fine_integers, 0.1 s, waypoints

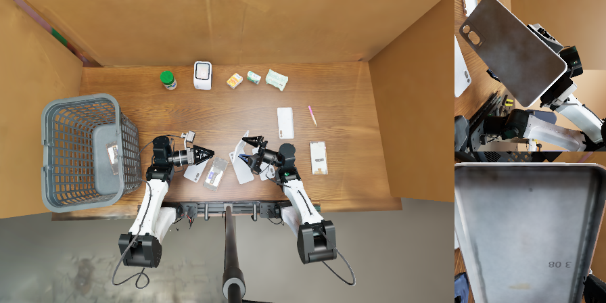R 277 -61 201, 37 91 -18, 72 -16 68, 81. L 243 72 247, 14 -98 -14, -4 -15 99, 95. Camera 141 1 1019, 15 0 -99, 0 -100 0
27739,-6073,20147,-12525,-18454,-18139,8122,24335,7205,24727,17167,692,1499,9477

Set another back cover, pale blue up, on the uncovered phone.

24366,-4421,22582,-8692,-19154,-18947,7640,23141,6013,23835,16418,2105,-1035,9520
